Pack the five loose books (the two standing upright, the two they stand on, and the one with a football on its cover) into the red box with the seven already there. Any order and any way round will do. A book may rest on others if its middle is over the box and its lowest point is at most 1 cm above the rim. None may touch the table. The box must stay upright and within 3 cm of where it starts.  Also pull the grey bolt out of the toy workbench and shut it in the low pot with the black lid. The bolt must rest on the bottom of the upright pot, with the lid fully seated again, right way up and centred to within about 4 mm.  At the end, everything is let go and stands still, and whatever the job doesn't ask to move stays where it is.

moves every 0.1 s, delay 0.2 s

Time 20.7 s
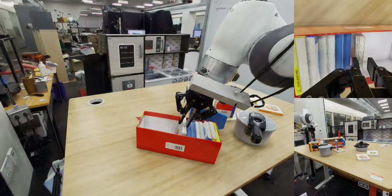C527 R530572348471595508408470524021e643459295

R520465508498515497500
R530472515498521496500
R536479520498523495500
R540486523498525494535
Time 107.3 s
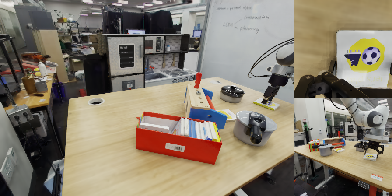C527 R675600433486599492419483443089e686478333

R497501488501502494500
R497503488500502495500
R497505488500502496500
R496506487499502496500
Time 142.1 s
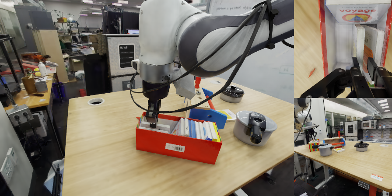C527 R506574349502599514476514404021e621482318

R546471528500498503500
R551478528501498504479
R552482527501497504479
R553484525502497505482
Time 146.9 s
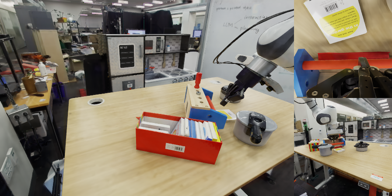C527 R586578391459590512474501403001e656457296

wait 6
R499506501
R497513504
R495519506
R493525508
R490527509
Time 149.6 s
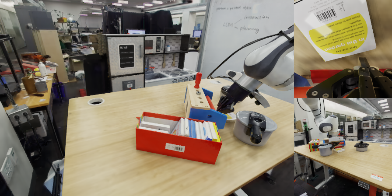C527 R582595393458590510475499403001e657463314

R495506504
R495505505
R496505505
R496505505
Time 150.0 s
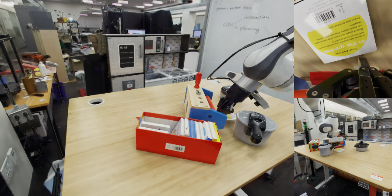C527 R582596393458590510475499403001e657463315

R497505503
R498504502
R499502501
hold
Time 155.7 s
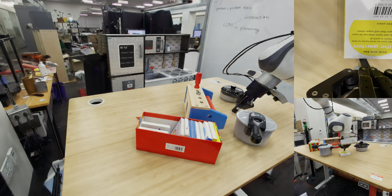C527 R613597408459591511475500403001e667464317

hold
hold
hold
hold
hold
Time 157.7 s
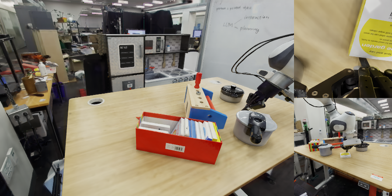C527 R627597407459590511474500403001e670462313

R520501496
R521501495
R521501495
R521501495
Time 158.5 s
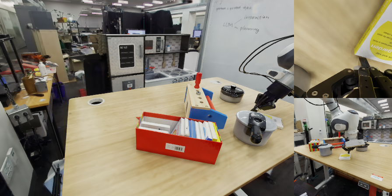C527 R637597406459590511474500403001e671461311

R512501496
R511501496
R511501496
R512501496
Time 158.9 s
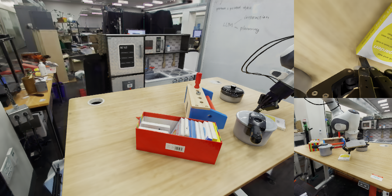C527 R640597405459590511474500403001e672461310

R509501496
R507501497
R505501498
R503501498
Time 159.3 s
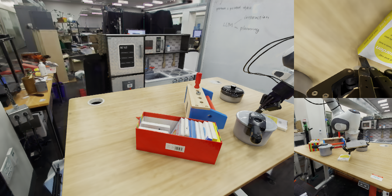C527 R642597404459590511474500403001e672460310

R503501498
R503501498
hold
hold
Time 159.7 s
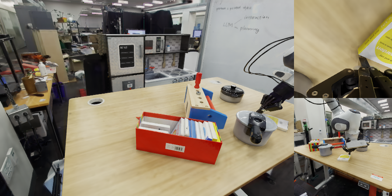C527 R643597404459590511475500403001e672460310

hold
R498500501
R498499501
R499499501
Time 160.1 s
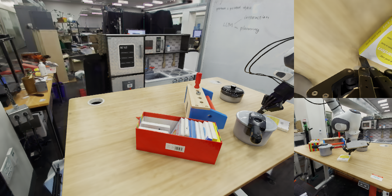C527 R644597404459591511475500403001e672460309

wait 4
R498499502
R497497504
R496489504
R496481505
R498473501500508495500
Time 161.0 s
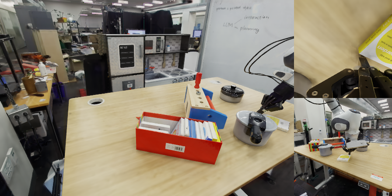C527 R643597404459591511475500403001e671460309

R501468498500515489500
R503469488499519485540
R506472478499521481540
R510479471499523479540
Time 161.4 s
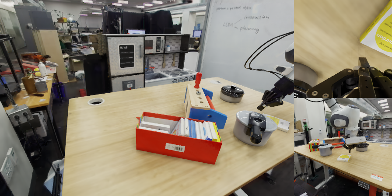C527 R643590405463592513469501405002e668458303

R513484467499524478540
R515489467498523480540
R515492471499521482540
R515495476499518485540
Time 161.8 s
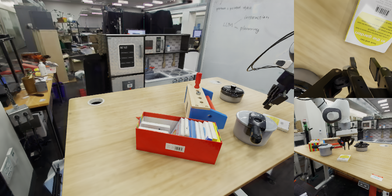C527 R643583397483597516450505413033e659455290

R514498484499512489540
R512499488498510490534
R511500490498509491525
R509500491498509492517
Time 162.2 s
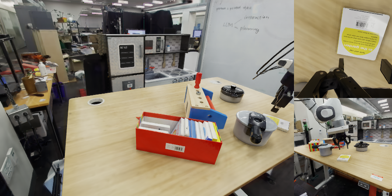C527 R646581390497599516438511422068e651456280

R507500492498508492508
R507499492498508492500
R506499492498508492500
R506499494499506493500
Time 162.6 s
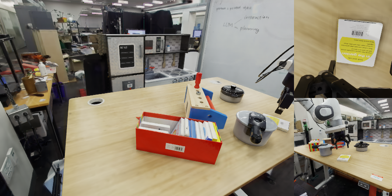C527 R647581387504599513433512427089e648456277

R505500497499504495500
R504500500500503496500
R504500502500502496500
R503501503500501497500
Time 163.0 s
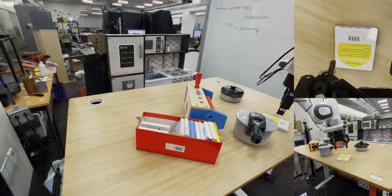C527 R648581384508599511430514430089e646457275

R502501503500501497500
R501500503
R500499503
R499499504
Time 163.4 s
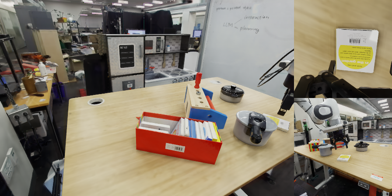C527 R649581384511599511430515431089e645457275

R498498504
R498499503
R498499502
hold
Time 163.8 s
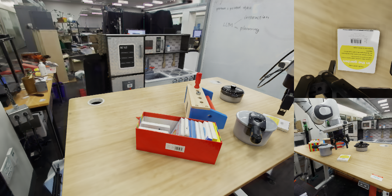C527 R649581385512599511430516431089e645457275

hold
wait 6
R500511499
R500521499
R500530500
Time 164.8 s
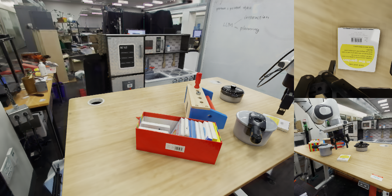C527 R649581385512599511430516431089e645457276

R500536501
R500536501
R500534501
R499528501
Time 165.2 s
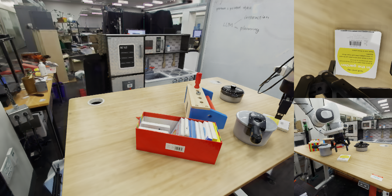C527 R649588384512599510430516431089e648457281

R498523501
R498518501
R499514501
R500510501
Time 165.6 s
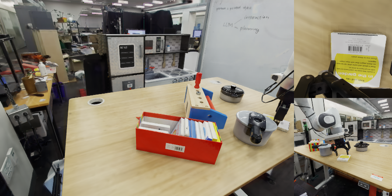C527 R650595385512599509430515431089e652456289

R501508502
R502505504
R503504506
R504503507501500502500
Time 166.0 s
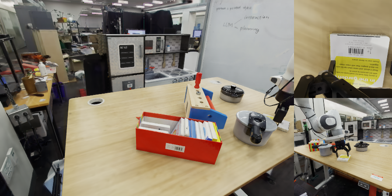C527 R650598385512599509429515431089e655456293

R504503509500500503500
R503503509499500505500
R502504507497500505500
R502506506498499504500
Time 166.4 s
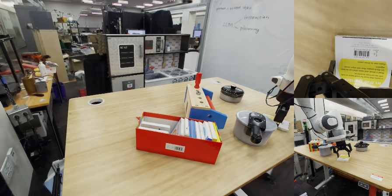C527 R652598387511599509429515431089e658456295

R502507505498498503500
R503508505
R503508504
R503507505
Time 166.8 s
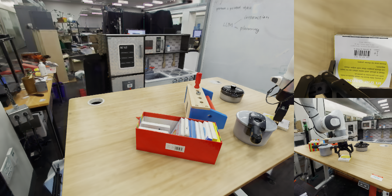C527 R653600388509599508429511430089e663457299

R503505504
R503505503
R503505501
R503505500
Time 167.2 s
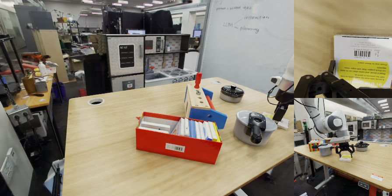C527 R654600390508599508429511430089e667457301

R502505498
R501505497
R501505497
R501505497
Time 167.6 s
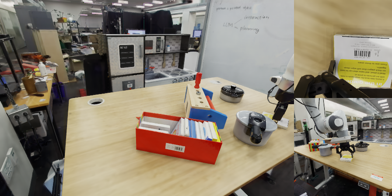C527 R655600391508599508429511430089e669457302

R501505497
R501505497
R501505497
R501505497
R501505497
R501505497
R501505497
R501505497
R501506497
R501507497
R502507497498500503500
R502506497497500503500
R502506497496500504500
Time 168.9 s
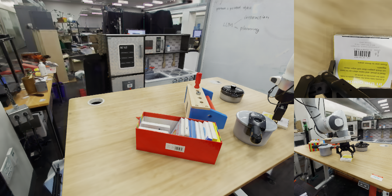C527 R655600392508599508429511430089e669458302

R502506497496500505500
R502506497496500505500
R502506497495499506500
R502506496495499506500
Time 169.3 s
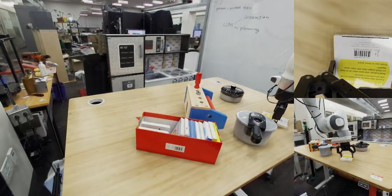C527 R655600392508600507428510431089e670458303

R502506496494499507500
R503506496494498508500
R503506496494498508500
R503505496493498509500
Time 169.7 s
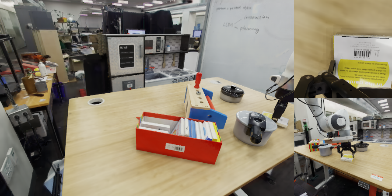C527 R656600393505600504428506431089e672458304

R503505496492498509500
R503505497492498510500
R504505497491499511500
R503504497491499512500
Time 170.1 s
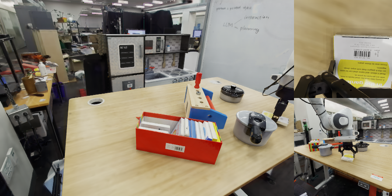C527 R656599394500600498428499431089e675459305

R502504496491499513500
R501504495490498513500
R501503495490498514500
R501503495489498514500
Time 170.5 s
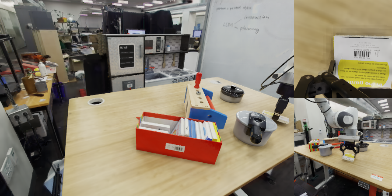C527 R657598394493599491428488432089e681461308

R500503495489499515500
R500503496489499514500
R500504496490499514500
R500504496490499514500
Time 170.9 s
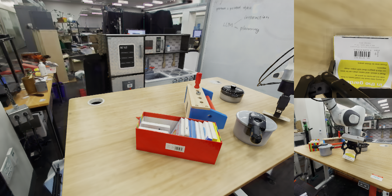C527 R658596394483597481430475434089e688464311

R500504496490499514500
R500504497490498514500
R500503497490498514500
R500503497490498514500
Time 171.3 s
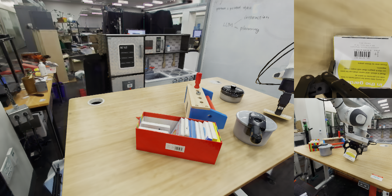C527 R659595395473592472433461437089e696468314

R500504498489498514500
R499504498490498513500
R498504499490498513500
R497504499490498513500
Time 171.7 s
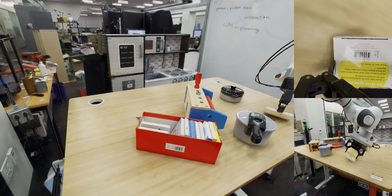C527 R660593395463586463437448442089e703474318

R497504500490498513500
R497504500490498513500
R497504500490498513500
R497504501490498513500
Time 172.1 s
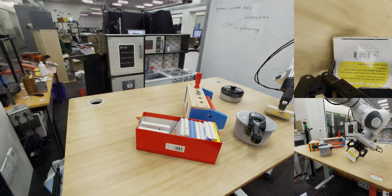C527 R661592395455577455443437448089e708480322

R497504501491498513500
R497505502491498513500
R497505503492498512500
R497505503492498511500
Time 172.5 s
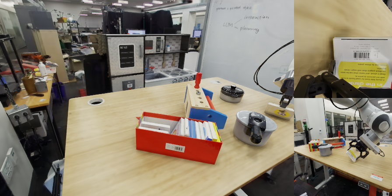C527 R662591396447568448450426455089e713488327

R497506503493498511500
R496507503496498508500
R495508502498498506500
R495508502500498504500
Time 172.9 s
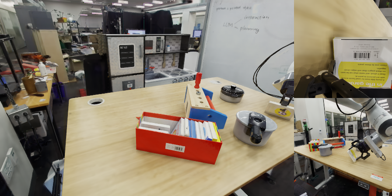C527 R663590396442558443457418462089e715494330

R494509501
R494509501
R494509501
R494509501
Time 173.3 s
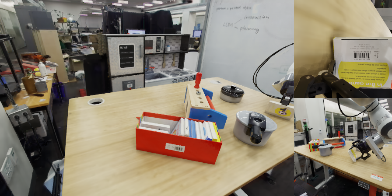C527 R663590397440555442459416463089e716497331

R494509501
R494509501
R494509501
R494509501
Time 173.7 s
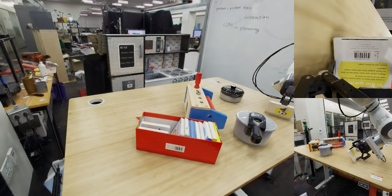C527 R663590397440555441460416463089e716497332

R494509501
R494509501
R496508503501499501495
R498507505501499501495
R498507505
R498509504
R498508505502500501495
R498507505502500501495
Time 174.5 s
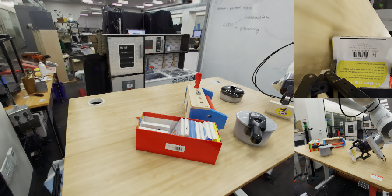C527 R663589397440554440460416464084e715497332

R498507505
R498509504
R498508505502500501495
R499507505501500501495
